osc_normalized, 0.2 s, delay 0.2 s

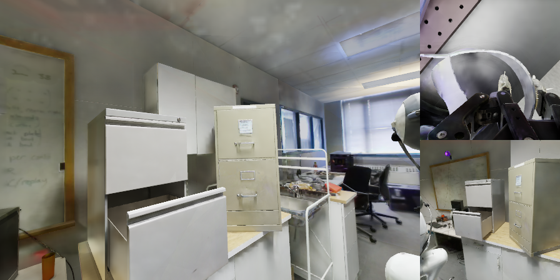R -39 259 74, -12 -11 -99, -66 75 0, 25. Camera 38 527 682, 80 -60 5, -59 -80 -4

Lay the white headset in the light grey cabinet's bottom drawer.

[-0.001, 0.002, 0.000, 0.000, 0.000, 0.000, 0.40]
